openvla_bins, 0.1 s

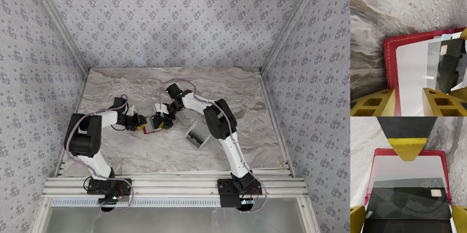R -89 19 1056, -71 53 47, -29 -82 49, 84. L -168 46 1052, 63 21 75, 72 -51 -46, 24. Camera 955, 0 -50 -87

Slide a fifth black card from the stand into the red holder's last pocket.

128 128 128 128 126 130 223 128 128 128 128 128 128 63
